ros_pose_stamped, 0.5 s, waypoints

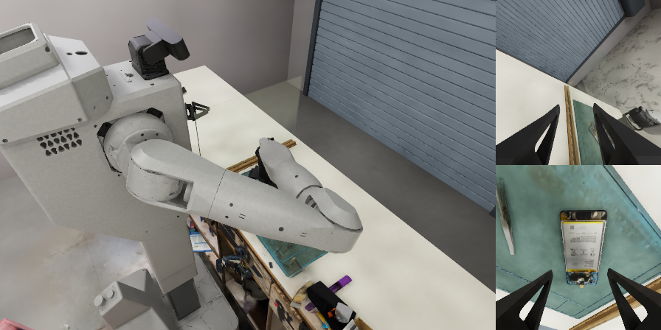R 418 -80 299, 2 -1 -100, -59 81 -2, 89. L 379 302 479, 94 -32 -6, -20 -73 65, 54. Camera -111 -728 1214, 41 60 -68, 82 -57 0
right_pose: {position: {x: 0.4177, y: -0.0801, z: 0.2989}, orientation: {x: -0.311, y: 0.950, z: -0.008, w: 0.007}}
right_gripper: {position: 0.0886}
left_pose: {position: {x: 0.3790, y: 0.3024, z: 0.4787}, orientation: {x: 0.716, y: 0.139, z: 0.594, w: 0.339}}
left_gripper: {position: 0.0539}

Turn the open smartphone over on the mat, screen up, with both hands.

right_pose: {position: {x: 0.4141, y: -0.0752, z: 0.2606}, orientation: {x: -0.313, y: 0.950, z: -0.004, w: 0.003}}
right_gripper: {position: 0.0900}
left_pose: {position: {x: 0.3791, y: 0.3024, z: 0.4787}, orientation: {x: 0.716, y: 0.139, z: 0.594, w: 0.339}}
left_gripper: {position: 0.0545}
